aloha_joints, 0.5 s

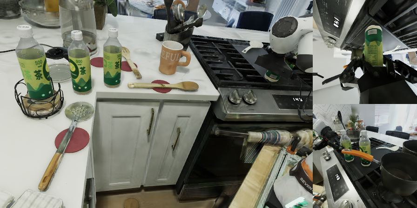R joints -12 -23 -29 -153 -92 128 121, 284 -420 130, -8 -84 -53, 100 -10 0, 63. Camera 210 625 461, 44 -64 -63, -74 -66 15
[-0.215, -0.393, -0.500, -2.663, -1.609, 2.242, 2.112, 0.71]

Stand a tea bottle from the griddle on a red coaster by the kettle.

[-0.220, -0.539, -0.440, -2.626, -1.470, 2.153, 1.907, 0.26]
